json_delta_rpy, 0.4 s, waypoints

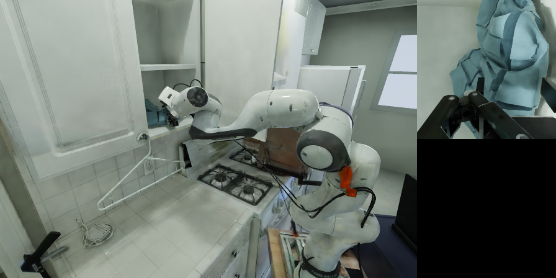R 677 -291 535, 62 -68 -38, -25 28 -93, 68. Camera 329 567 777, 15 -91 -38, -99 -16 0

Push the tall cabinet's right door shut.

{"arm": {"position": {"x": -4.9, "y": 3.6, "z": 0.5}, "rotation": {"roll": 0.0, "pitch": 0.0, "yaw": -0.2}, "grip": 0.79}}
